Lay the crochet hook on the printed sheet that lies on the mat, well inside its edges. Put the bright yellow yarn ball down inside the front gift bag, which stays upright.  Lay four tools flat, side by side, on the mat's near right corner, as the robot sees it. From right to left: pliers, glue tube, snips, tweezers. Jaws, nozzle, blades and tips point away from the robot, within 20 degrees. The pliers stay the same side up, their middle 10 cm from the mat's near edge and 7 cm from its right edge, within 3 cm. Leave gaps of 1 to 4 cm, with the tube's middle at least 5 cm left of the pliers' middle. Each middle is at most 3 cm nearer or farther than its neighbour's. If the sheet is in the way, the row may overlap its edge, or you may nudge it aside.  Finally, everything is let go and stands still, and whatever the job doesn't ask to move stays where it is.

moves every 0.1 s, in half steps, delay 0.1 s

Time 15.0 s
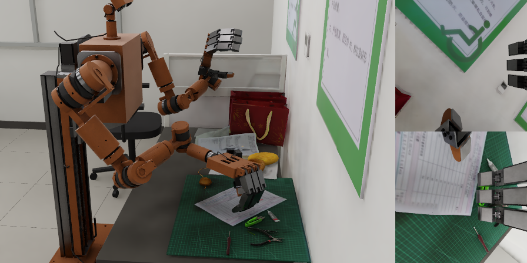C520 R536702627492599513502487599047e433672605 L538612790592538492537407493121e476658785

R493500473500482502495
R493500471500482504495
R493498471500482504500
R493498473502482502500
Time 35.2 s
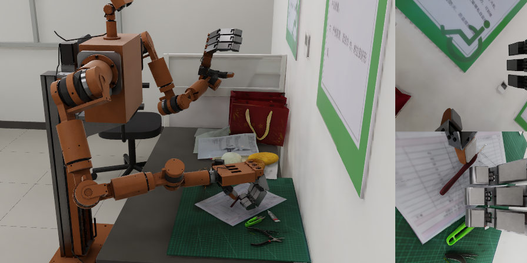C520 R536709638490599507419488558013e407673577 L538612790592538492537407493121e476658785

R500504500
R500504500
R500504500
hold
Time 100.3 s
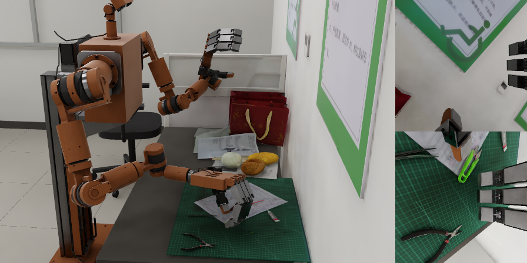C520 R523707606494600496479503598048e403676585 L538612790592538492537407493121e476658785

R510500501500492500500
R510500501500492500500
R508500499500494500500
R506500499500494500500
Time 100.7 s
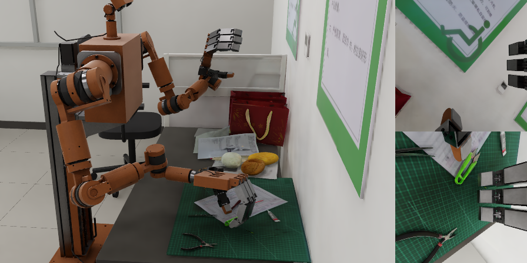C520 R525707606494600495473503596048e403675582 L538612790592538492537407493121e476658785

R506500499
R506500501500496502500
R506500501500496502500
R506500499500496500500
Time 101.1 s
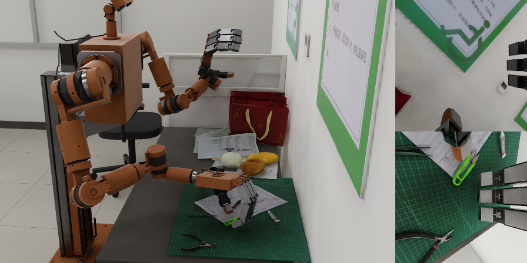C520 R526707606493600496471502596048e404674580 L538612790592538492537407493121e476658785

hold
R504500500500496500500
R504500502
R506500499500496500500
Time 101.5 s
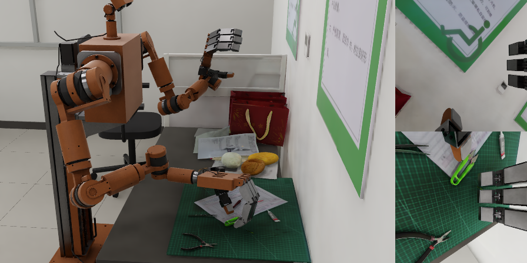C520 R527707606494600495468503595048e404674578 L538612790592538492537407493121e476658785

R506500499500496500500
R504502500498496502500
R504500502498496502500
R506500501500494500500
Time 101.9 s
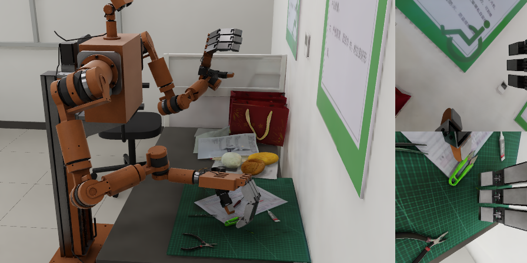C520 R528707606493600495465503594048e404673577 L538612790592538492537407493121e476658785

hold
hold
hold
hold
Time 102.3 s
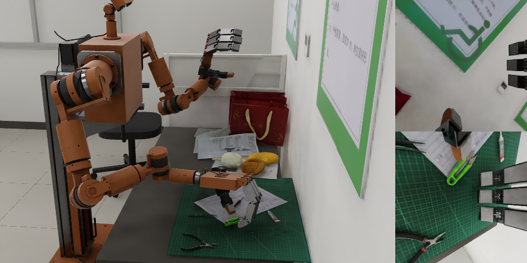C520 R529707606493600494464503593048e405673576 L538612790592538492537407493121e476658785

R500504500
R500508502
R500508502
R502508502
R502506500
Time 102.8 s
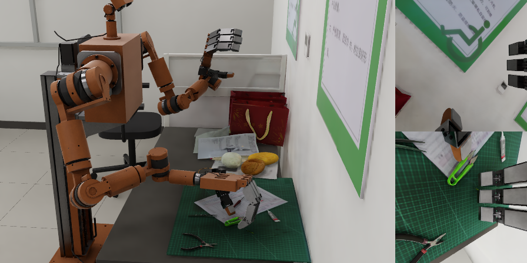C520 R529708606493600495464503593048e405673576 L538612790592538492537407493121e476658785

R500506500500502502500
R500506502
R500504502
R500502500
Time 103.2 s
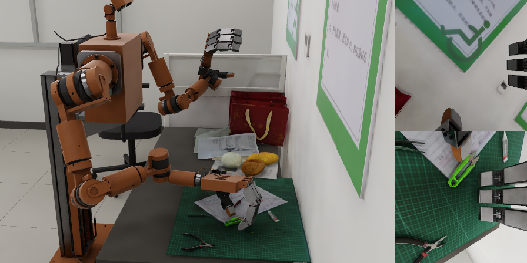C520 R529709606492600495464502593048e405673577 L538612790592538492537407493121e476658785

R500504500
R500506500
R500506500
R500504500
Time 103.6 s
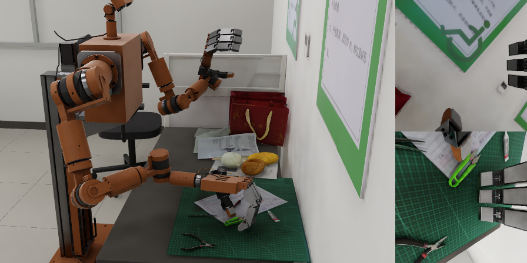C520 R529710606492600495464502593048e405673577 L538612790592538492537407493121e476658785

R500506500
R500506500
R500506500
R500504500
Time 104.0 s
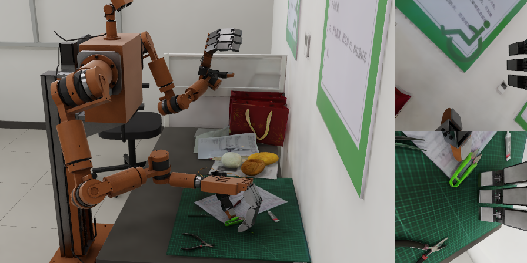C520 R529711606492600495465502593048e405673577 L538612790592538492537407493121e476658785

hold
hold
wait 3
R500504500500500500493
R500506500500500498493
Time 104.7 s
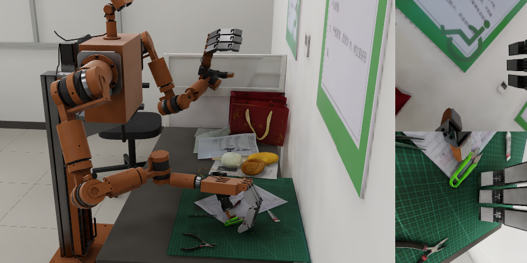C520 R529711606493600495465502594043e405673577 L538612790592538492537407493121e476658785

hold
R500504500500498500492
R500506500500498500494
R500504502
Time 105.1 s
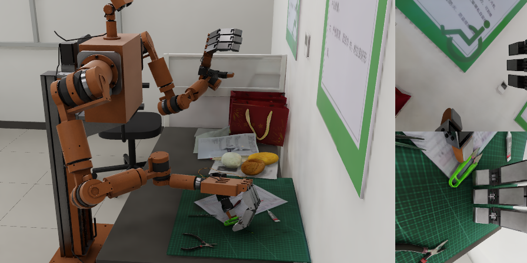C520 R529712606494600495464502593035e405673577 L538612790592538492537407493121e476658785

hold
hold
R498502500500500500490
R498504502500500500490
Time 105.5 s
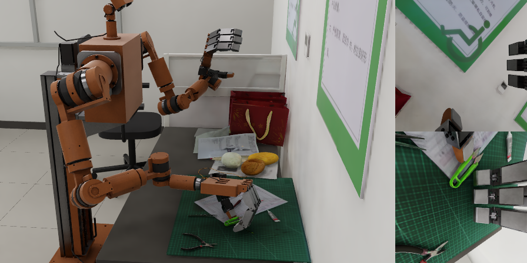C520 R529713606494600495464503593028e405673577 L538612790592538492537407493121e476658785

R498504504
hold
hold
hold
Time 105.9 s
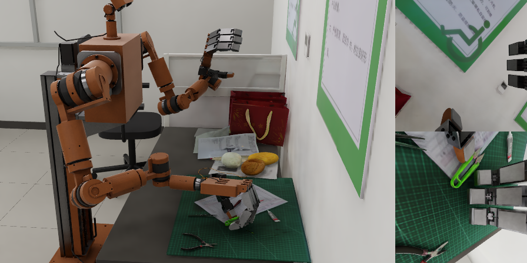C520 R529713607494600495464503593024e405674577 L538612790592538492537407493121e476658785

hold
R498498500
R498496500
R500494500
R500494500
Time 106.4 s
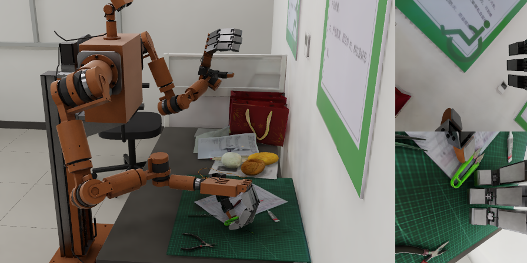C520 R529713607494600495464503593024e405674577 L538612790592538492537407493121e476658785

R498496496500502500500
R497498492500504500500
R493498489500508500500
R489498489500510500500
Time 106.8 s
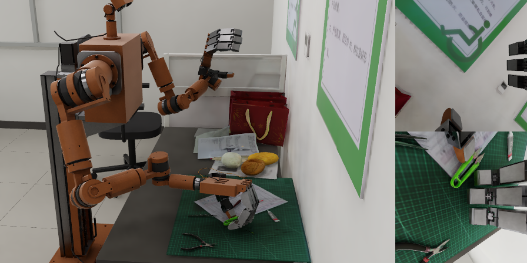C520 R528712606493600495466503594024e404674578 L538612790592538492537407493121e476658785

R487500491500508500500
R489500491500508500500
R493500495
R494498497500504500500
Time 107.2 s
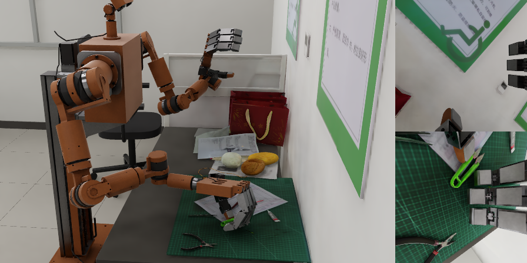C520 R526712604493600495471503596024e403674579 L538612790592538492537407493121e476658785

R491498495500506500500
R491500495500506500500
R494500497500504500500
R494500497500504500500
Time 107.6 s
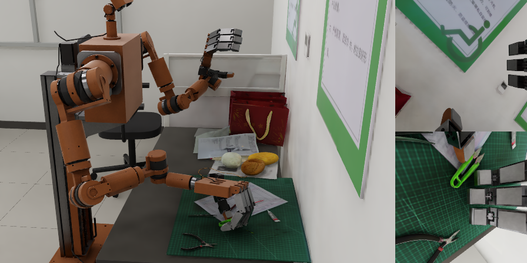C520 R525712603492600495475503597024e403675581 L538612790592538492537407493121e476658785

R494500497500506500500
R494500497
R494500497500504500500
R496500496
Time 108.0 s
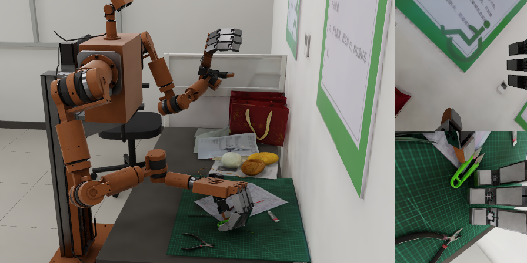C520 R523712602492600495478503597024e402675582 L538612790592538492537407493121e476658785

R496498498500504498500
R496498498
R496500496500502500500
R496500496500504500500
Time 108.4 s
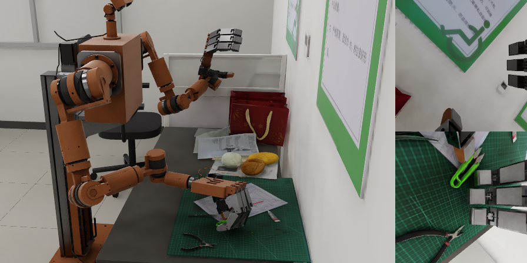C520 R522712602493600495480503598024e402675583 L538612790592538492537407493121e476658785

R496500496
R496498498502502500500
R496500498500504500500
R496500498
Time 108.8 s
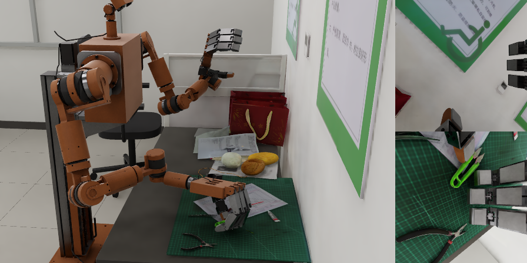C520 R522712601493600496482503598024e401675584 L538612790592538492537407493121e476658785

R496500498
hold
hold
hold
